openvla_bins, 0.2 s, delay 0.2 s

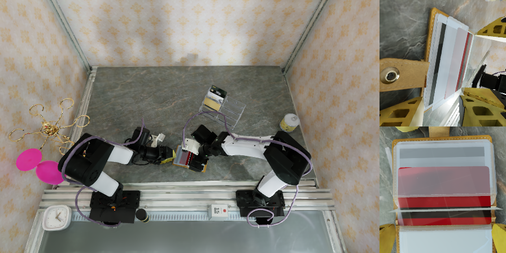R 21 141 997, -42 36 84, 27 -83 49, 84. L -75 141 991, 85 22 48, 53 -46 -71, 27. Camera 960, 2 -49 -87

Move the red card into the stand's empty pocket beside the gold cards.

129 128 128 132 116 136 202 128 128 126 133 134 131 77
